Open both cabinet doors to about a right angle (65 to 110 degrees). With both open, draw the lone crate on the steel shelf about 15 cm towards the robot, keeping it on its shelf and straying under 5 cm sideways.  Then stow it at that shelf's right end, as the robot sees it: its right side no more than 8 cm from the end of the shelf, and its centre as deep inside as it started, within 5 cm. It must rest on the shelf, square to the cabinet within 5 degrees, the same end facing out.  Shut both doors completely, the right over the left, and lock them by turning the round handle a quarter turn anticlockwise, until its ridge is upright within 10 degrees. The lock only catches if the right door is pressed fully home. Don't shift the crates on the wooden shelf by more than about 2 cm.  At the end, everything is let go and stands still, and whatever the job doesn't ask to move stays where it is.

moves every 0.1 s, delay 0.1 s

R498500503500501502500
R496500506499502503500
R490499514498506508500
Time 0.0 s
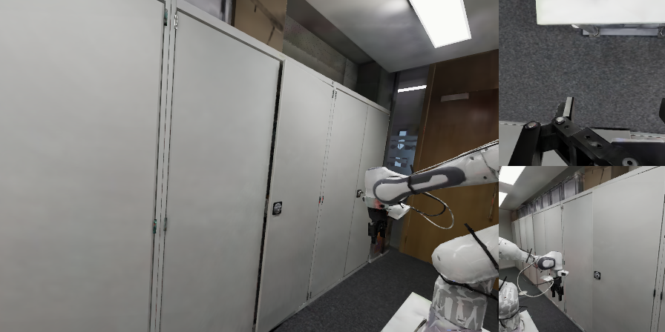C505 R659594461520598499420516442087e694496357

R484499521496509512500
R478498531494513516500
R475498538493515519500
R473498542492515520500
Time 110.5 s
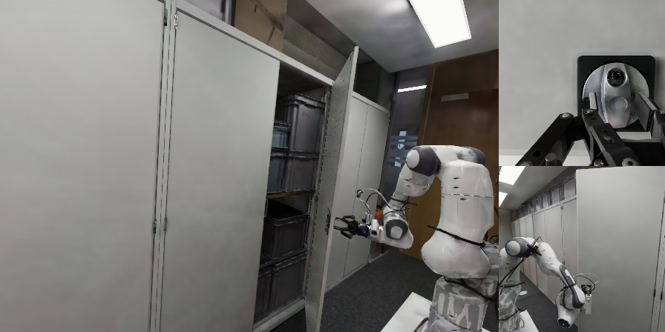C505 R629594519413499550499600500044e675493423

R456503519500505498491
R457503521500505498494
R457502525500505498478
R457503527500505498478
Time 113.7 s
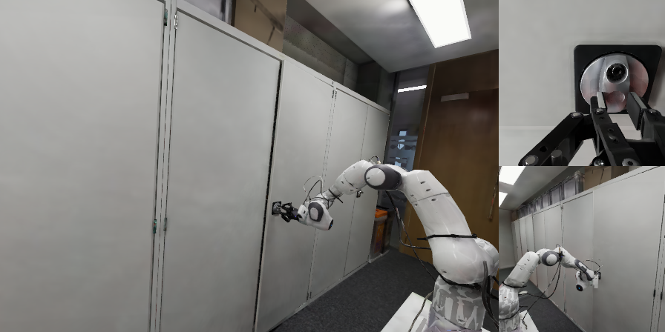C505 R555595563424501565501600499029e645516445

R495502523500505501490e501516515
R496502523501505501490
R498502521501505501490
R500502519501505501490
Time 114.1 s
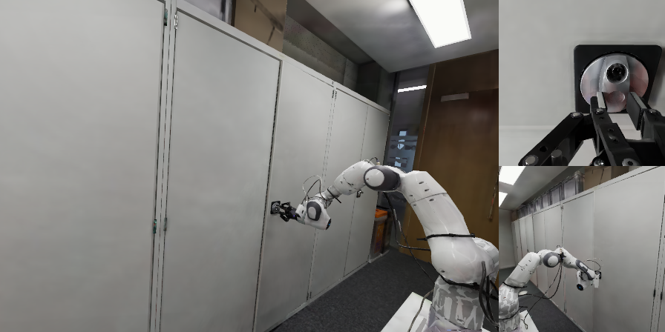C505 R553595565425501566501600499029e645517447

R501502517500504501490
R502502516500504501490
R502502515500504501490
R502502515500504501490
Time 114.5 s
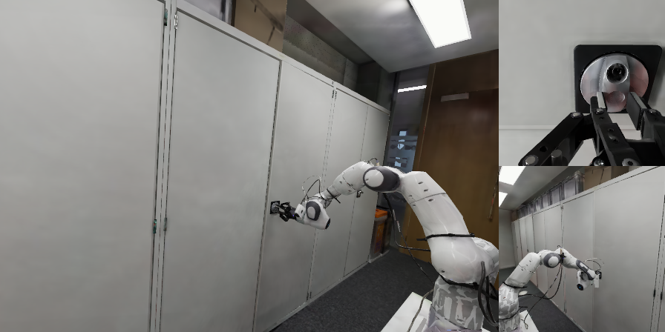C505 R552595566425501566501600499029e645518448

R503502514500504501490
R504502513500503501490
R506502510500503501490
R508502508
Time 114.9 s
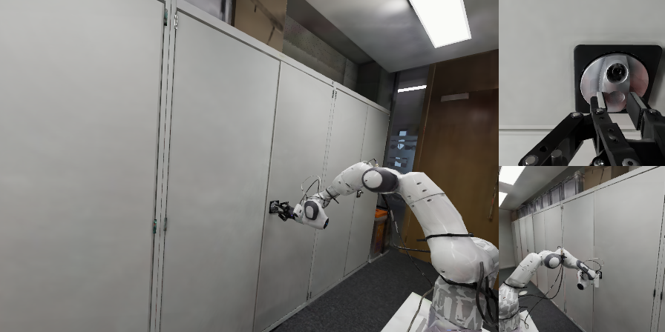C505 R551595568426501567501600500029e644519449

R509502507
R509502507
R507502509
R506502510
R504502511
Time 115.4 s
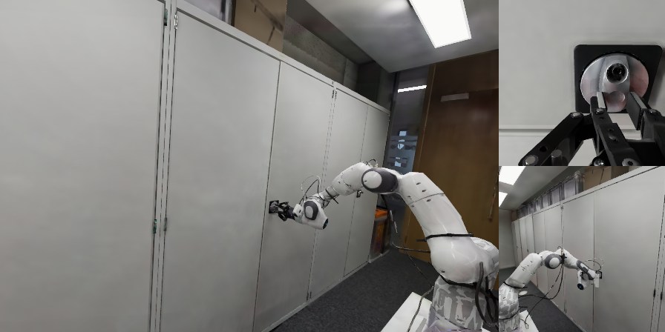C505 R551595568426501567501600500029e644520449

R504502512501502499490
R504502511503502498490e504507508
R504502511508502493490e504506507
R504501511513502489490
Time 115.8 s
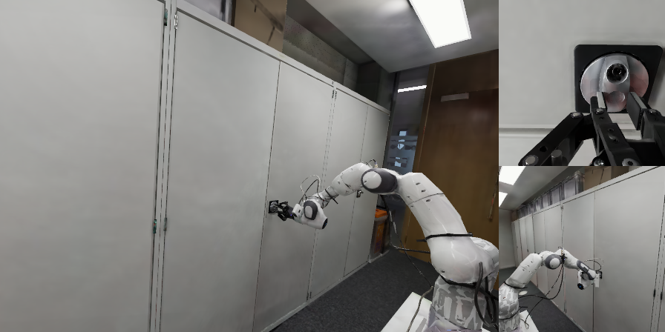C505 R550595569426501568502600501029e644520449

R503501511520501482490
R503501512526501477490
R502500512532501471490
R502499512537501467490
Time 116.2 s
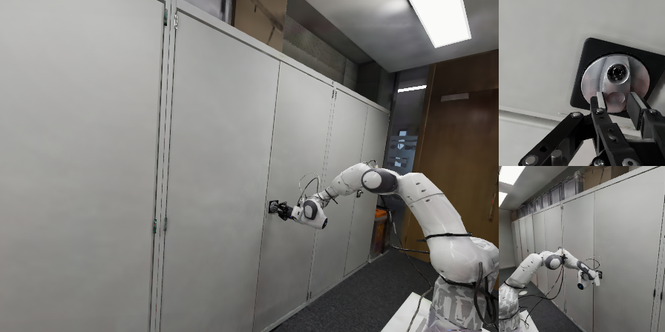C505 R550596569426502568520596520029e644521450

R500498513540501465490
R500497512541501465490
R500496510541501465490e488505497
R500496511553500453490e484506495
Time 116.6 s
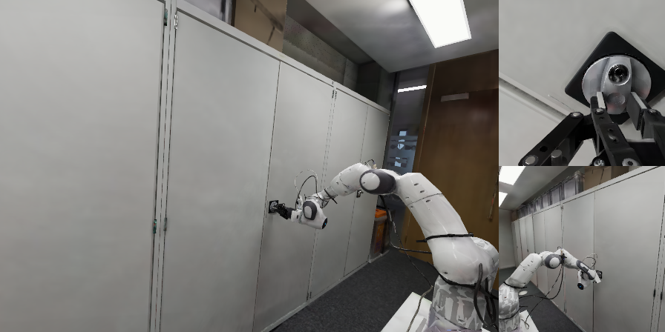C505 R551596569427502568541581541029e642521449

R498496512561500446490e481508494
R498495512561500446490e479507493
R497494511554499453490
R497493509552499455490e483506494
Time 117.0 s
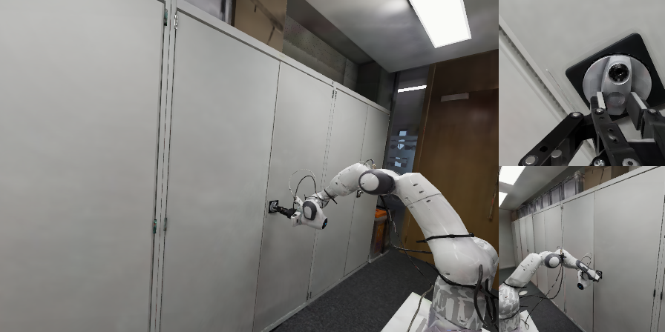C505 R551597570428503569560551561029e640521448

R496493510554499453490e482507494
R494493511547499460490e483508496
R493492511540499466490e485508497
R492492512539498467490e484508496
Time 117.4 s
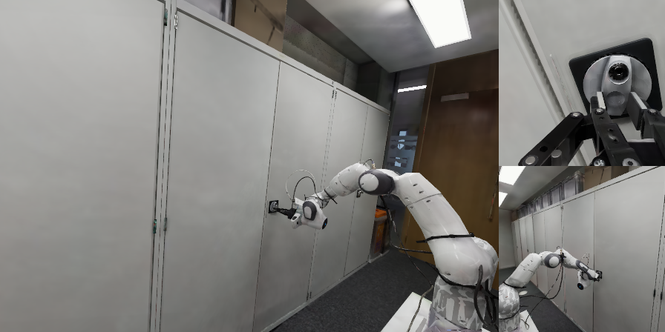C505 R552597570428503569567526569029e640521448

R491492511530498476490
R491492509518498488490
R500500500500500500490
R500500500500500500490
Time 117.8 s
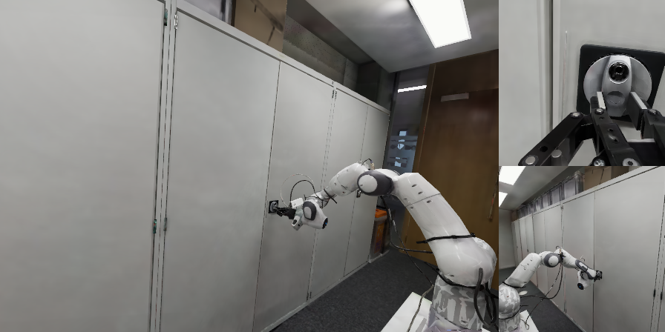C505 R552598571428504569569492572029e638521446

R500500499
R501500498
R501500497
R501499496
R502499495
R502499494
R502499493
R503499493
R503499492
R503499492
R503499492
R503499492
R503499492
R503499492
R503499492
R503499492
R503499492
R503499492
R503499492500500500514
R503499492500500500511
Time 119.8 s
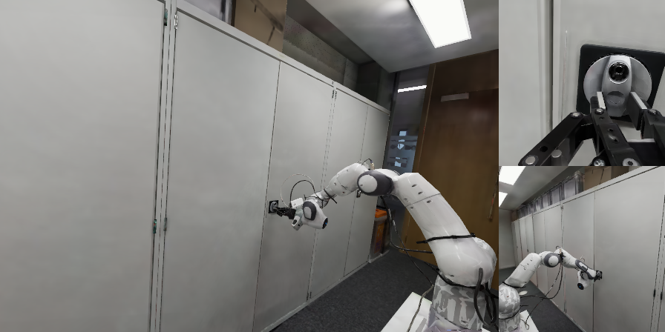C505 R552598571428504569569492572029e638521446

R503499492500500500511
R502499491
R500500489
R499501489
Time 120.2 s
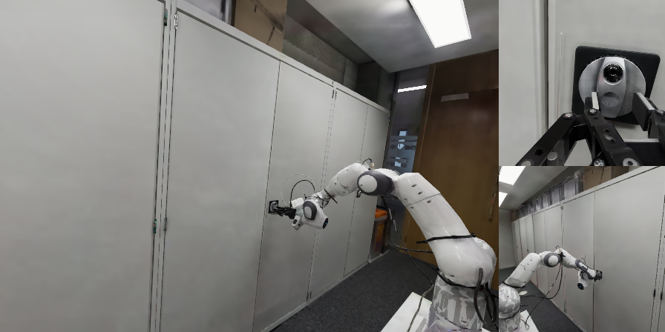C505 R553597571429504570570491571040e638521446

R499501491
R500501494
R501501498
hold
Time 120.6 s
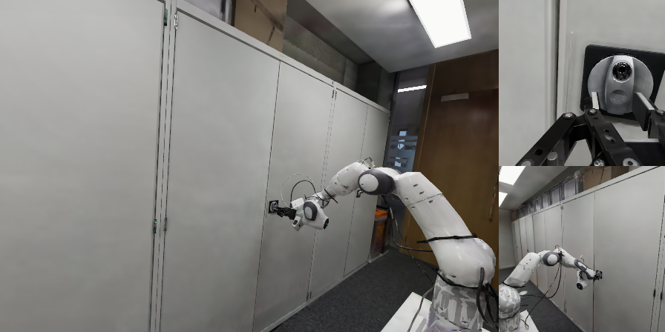C505 R553597568428504569569491572040e638519445

hold
R502500499
R503500497
R511500490
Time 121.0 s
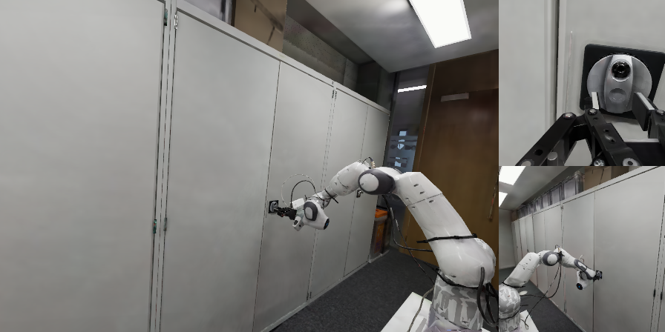C505 R554597568428504570569491572040e638519444

R517499484
R526498476499500501520
R532496470499500500520
R531495470500500500517e524473486
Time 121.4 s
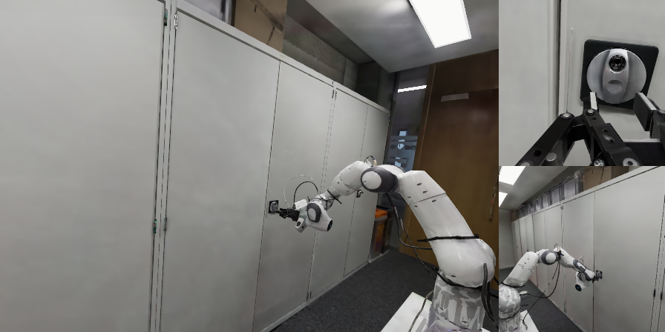C505 R558598564428504570569492572047e640515442

R529494471500500500528e524475487
R525494474501499499520
R519495477501499499519
R514496479502498499510
